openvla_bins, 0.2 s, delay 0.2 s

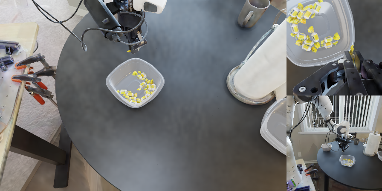R -33 -154 603, -1 46 89, -49 -78 40, 13. Camera 587, 1 -46 -89

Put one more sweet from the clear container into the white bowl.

123 109 138 128 128 128 0
